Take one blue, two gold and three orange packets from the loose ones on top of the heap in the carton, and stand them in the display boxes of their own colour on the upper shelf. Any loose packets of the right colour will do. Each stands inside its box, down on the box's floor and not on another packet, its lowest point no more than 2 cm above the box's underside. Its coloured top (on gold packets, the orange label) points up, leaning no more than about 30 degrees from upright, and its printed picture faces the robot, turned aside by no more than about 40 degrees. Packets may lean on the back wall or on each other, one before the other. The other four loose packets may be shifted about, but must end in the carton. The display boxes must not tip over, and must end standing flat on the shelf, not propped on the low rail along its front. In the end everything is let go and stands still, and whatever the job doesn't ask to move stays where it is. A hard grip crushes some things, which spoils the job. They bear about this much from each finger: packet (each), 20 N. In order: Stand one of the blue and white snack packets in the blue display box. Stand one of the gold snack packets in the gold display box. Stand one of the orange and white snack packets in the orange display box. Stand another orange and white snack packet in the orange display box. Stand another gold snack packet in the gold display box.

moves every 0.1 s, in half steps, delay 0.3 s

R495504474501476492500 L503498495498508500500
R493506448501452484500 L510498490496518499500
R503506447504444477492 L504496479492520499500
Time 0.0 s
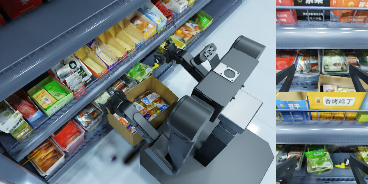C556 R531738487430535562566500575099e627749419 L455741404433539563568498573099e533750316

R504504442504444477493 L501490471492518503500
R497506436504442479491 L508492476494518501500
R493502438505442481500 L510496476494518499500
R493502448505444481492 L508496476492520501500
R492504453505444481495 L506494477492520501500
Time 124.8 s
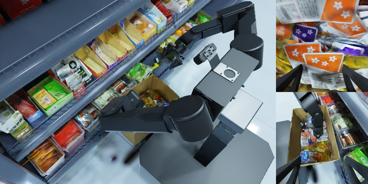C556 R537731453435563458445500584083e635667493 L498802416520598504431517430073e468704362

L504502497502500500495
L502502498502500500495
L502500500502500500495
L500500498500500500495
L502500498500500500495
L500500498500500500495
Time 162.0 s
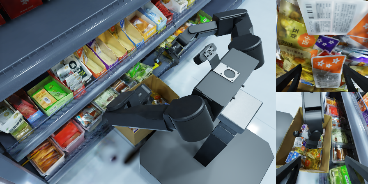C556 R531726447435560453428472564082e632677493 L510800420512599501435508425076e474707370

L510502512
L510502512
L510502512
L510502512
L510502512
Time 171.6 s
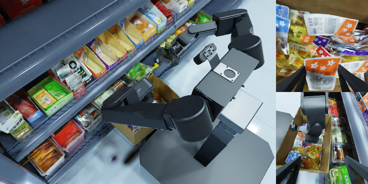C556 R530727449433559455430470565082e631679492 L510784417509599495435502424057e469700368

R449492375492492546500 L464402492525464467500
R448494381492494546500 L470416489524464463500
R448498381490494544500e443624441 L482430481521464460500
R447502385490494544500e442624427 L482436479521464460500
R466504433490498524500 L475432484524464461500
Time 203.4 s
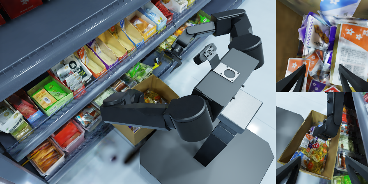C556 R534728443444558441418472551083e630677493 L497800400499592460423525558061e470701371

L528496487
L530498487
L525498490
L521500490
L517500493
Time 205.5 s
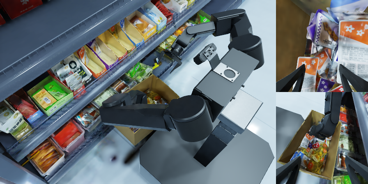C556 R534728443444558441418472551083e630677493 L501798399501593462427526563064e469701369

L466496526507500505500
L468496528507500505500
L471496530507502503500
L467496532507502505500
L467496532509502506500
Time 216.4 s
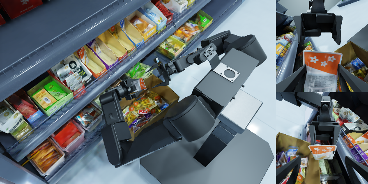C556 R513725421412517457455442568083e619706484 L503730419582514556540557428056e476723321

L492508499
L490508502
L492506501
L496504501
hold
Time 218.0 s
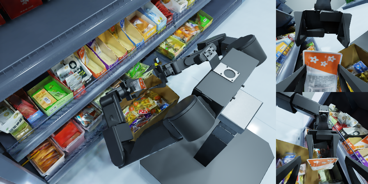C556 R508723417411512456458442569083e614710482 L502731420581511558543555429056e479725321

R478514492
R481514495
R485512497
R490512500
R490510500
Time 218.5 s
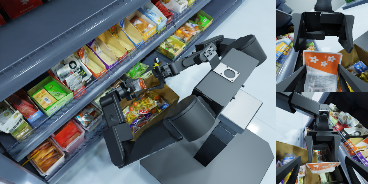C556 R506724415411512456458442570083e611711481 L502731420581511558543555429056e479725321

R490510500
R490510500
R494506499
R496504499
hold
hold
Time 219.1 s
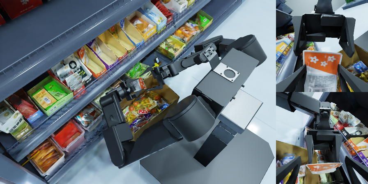C556 R505725415411513457458442570083e610712481 L502731420581511558543555429056e479725321

R500500500500500500495
R500500500500500500495
R500500500500500500495
R500500500500500500495
R500500500500500500495
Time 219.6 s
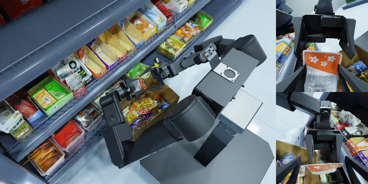C556 R504725415411513457458442569080e610712481 L502731420581511558543555429056e479725321

R500500500500500500495
R500500500500500500495
R500500500500500500495
R500500500500500500495
R500500500500500500495
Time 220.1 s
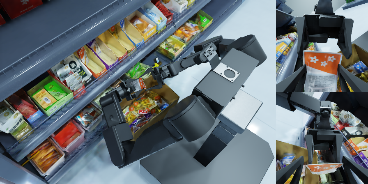C556 R504725415411513457458442569071e610712481 L502731420581511558543555429056e479725321

R500500500500500500495
R500500500500500500495
R500500500500500500495
R500500500500500500495
R500500500500500500495
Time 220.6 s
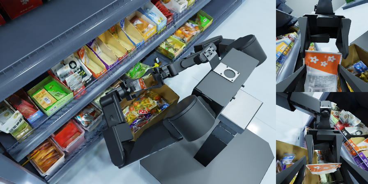C556 R504725415411513457458442569062e610712481 L502731420581511558543555429056e479725321

R502500500500500500495
hold
hold
R502500500500500500507
R502500500
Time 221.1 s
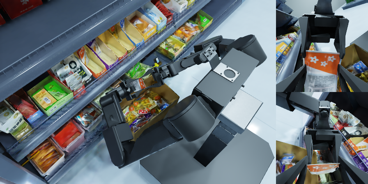C556 R504725415411513457458442570056e610712481 L502731420581511558543555429056e479725321

hold
hold
L500500500500500500524
L500500500500500500524
L500500500500500500516
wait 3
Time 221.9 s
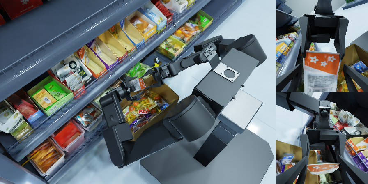C556 R504725415411513457458441569056e610712481 L502731420581511558543555429078e479725320

hold
L467496475
L435492453
R490454502489516498500 L430510447481488505500
R483410505479532494500 L448520458467476506500
R481362485472532503500 L476508470473476499500
R481352471471530507500 L490514465473478499500e528518465
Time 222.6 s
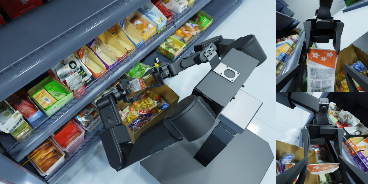C556 R503726419408518464461443572056e608713480 L493732413579516560545551427079e478723316

R460370481470530505500 L490508469475478498500e532522474
R441382488470530503500 L479518461470478503500
R414402497476530502500 L477516463471474499500
R399420502481528505500 L477524474471474499500e479450437
R385454516484526501500 L476540458464476500500e453410419
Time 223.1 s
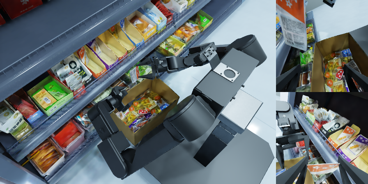C556 R496703419402517491485462591056e596718474 L487735405566532568559533427079e480723308

R379474528487524496500 L475538437458480503500
R391484536491518495500 L485526452464482504500
R401490536495512497500 L501524459465484500500
R410502540498508498500 L501522459467482500505
R410504540 L494522452466482502505
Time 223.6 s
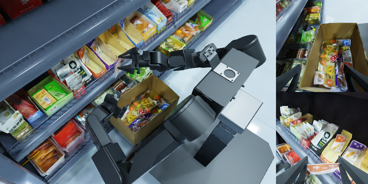C556 R473688420402516508504477597056e568718463 L478739397547551572578514439079e477712294

R442504529 L505512471480492500500
R475500519 L516504489494502501500
R493496505 L518500499
R494494503 L518500501
R494494503 L516500499
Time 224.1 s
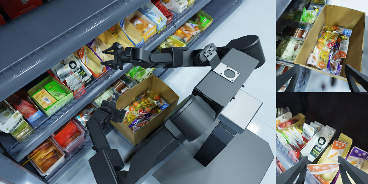C556 R455688427402517512508478597056e559712461 L474743390536566565587501451083e475702287

R494494503 L516500499
R496494501 L514502498
R498494498 L508502499
hold
hold
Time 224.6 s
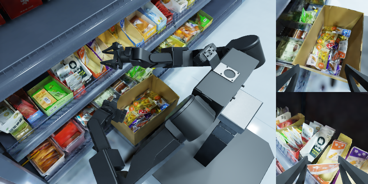C556 R455688427402517512508478597056e559712461 L475743390537566565587501450083e475702287

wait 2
R488500512
R474498523502500500500
R466502537501502496500
R464508537499502492500
R464514535494502489500
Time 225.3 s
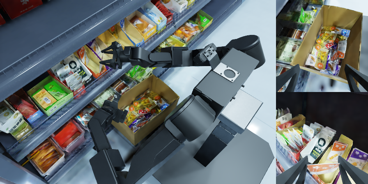C556 R453687428402517511507478597056e558711461 L476743390537566565586501449083e475702287

R464518535492502487500
R464516535492502487500
R464516537492500487500
R464514537492500487500e483466509
R466512538492504487500e481462507
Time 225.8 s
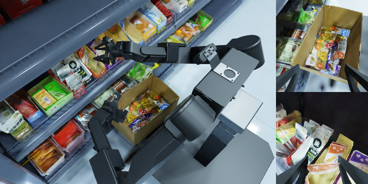C556 R445689435404525510505482598056e555706462 L476743390537566565586501449083e475702287

R467512534494504487500
R468514526491502485500
R472516523489506486500
R475512529492510487500
R478516524492510489500
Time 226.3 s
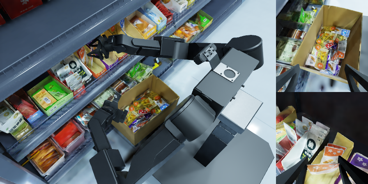C556 R436692442407535507503490599056e550699464 L476743390537566565586501449083e475702287

R480516522492512489500
R481516522490512488500e481470493
R481514518492512489500e479466494
R487508517501508492500
R489516508499506492500
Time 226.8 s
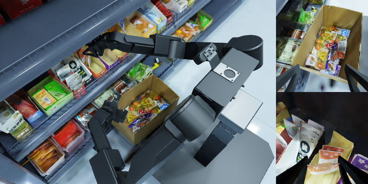C556 R430694447411545509510499599056e545694461 L476743390537566565586501449083e475702287

R491520506496508491500
R492516510496510491500
R491510508497508492500
R491512508497508492500e487474494
R490514510494510491500e485470495
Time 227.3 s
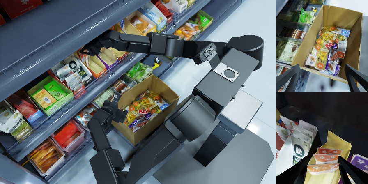C556 R427696450415551514518502598056e541689459 L476743390537566565586501449083e475702287

R494508511503506493500
R496506503
R502510500
R502510500
R502508500
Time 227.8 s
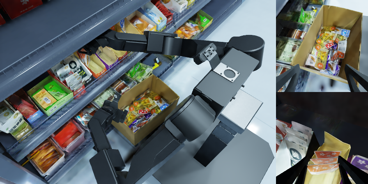C556 R425697452419556517524505597056e538684457 L476743390537566565586501449083e475702287

R502508500
R502506500
R502506500
R500504500
hold
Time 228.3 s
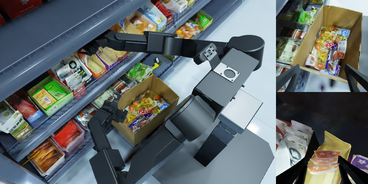C556 R425698452419556517524505597056e538684457 L476743390537566565586501449083e475702287

R500502502500500500514
R500502502500500500511
R500500502500502500507
hold
hold
hold
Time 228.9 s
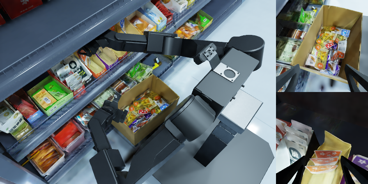C556 R425698452419556518524504597066e538684457 L476743390537566565586501449083e475702287

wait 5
R515490491501498508500
R530478485504498513500
R553474466508494523500
R568480461508494525500
R589488442509490529500
R601486429510488531500e568566531
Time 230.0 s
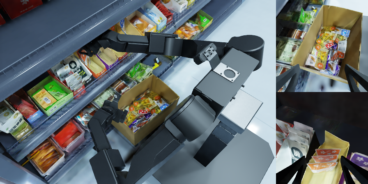C556 R428695450416551520525504597066e541687459 L476743390537566565586501449083e475702287

R612492423508482525500e573558536
R616492433512480520500
R621500452510478508500
R626512465509474494500
R627514486511470484500
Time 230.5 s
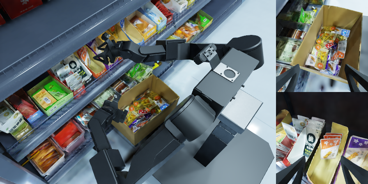C556 R449693438407531518519500598066e555701466 L476743390537566565586501449083e475702287

R629516493510468478500
R630518499512470474500
R628516500514470473500
R622524499515468473495
R616532502517470471495
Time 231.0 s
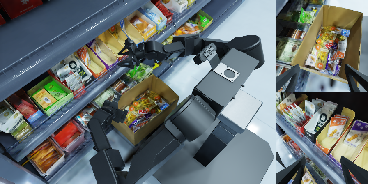C556 R477699433409542499495492600066e576702479 L476743390537566565586501449083e475702287

R596558503521476468495
R579580498522478466495
R552600495522482466495
R535606500525488467495
R521614502527492469495
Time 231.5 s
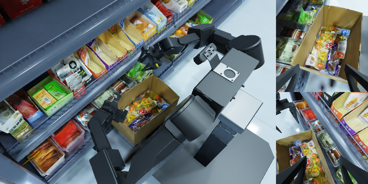C556 R503712432428568486467485593060e594696488 L476743390537566565586501449083e475702287

R514622501525492467495
R513622494523490468495
R514624500523492468495
R511630502519494470495
R507630503517496473495e448522473
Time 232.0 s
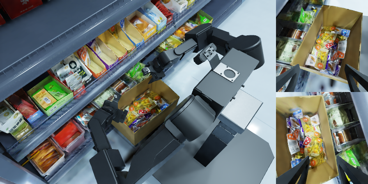C556 R511738430451587495451477584050e590696487 L476743390537566565586501449083e475702287

R499622508515498479495e455520474
R492610514512498486495
R481600522507502493495
R483606519505502493495
R485610519503502493495
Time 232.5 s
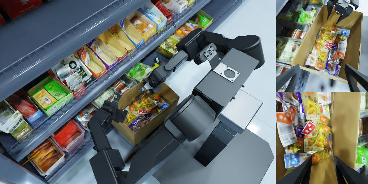C556 R512767429470595506441476577041e579702481 L476743390537566565586501449083e475702287

R481606520503502495495
R480606526503504495495
R482606524503504495495
R493570519503504495495
R504532513503502495495
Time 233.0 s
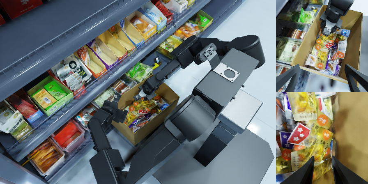C556 R505790432472596507440476576032e573709474 L476743390537566565586501449083e475702287

R505506507502500500495
R503504506502500500495
R505504503500500500495
R505504503500500500495
R505502505500502500495
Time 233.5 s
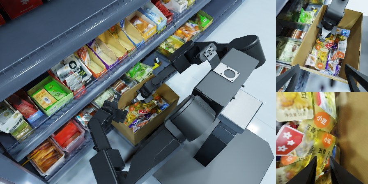C556 R503801434473596509440476577022e569712469 L476743390537566565586501449083e475702287

R505502503500500500495
R504502499500500500495
R502502502500500500495
R504502501
hold
